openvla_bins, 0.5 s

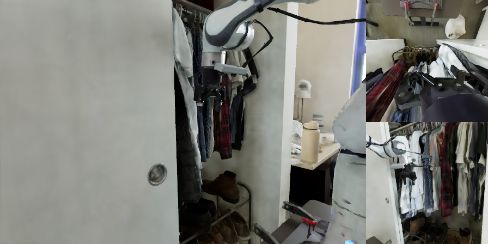R 105 -36 697, -4 98 19, -79 9 -60, 89. Camera 401, -2 -99 -12

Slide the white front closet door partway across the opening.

134 145 85 149 124 133 98
